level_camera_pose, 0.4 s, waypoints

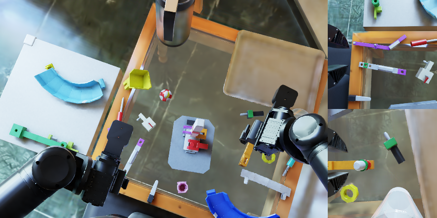R 255 1027 97, -2 100 -4, 90 0 -44, 34. L -139 942 5, -6 100 2, 94 7 -35, 29. Camera 1086, 0 98 19, 100 0 0
R564757274498600496590500456034 L465736251494600502594507465029

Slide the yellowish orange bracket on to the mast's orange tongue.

R565766274499600496590500457034 L465736251494600503594507465029
